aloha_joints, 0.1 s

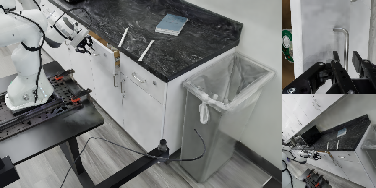R joints 92 59 -42 -130 -14 186 -9, 444 338 -115, 56 -14 -82, -83 -5 -56, 29. Camera -127 -1060 762, 43 63 -65, 82 -57 0
[1.605, 1.023, -0.726, -2.276, -0.247, 3.239, -0.158, 0.34]

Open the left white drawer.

[1.577, 1.069, -0.712, -2.231, -0.247, 3.264, -0.158, 0.34]
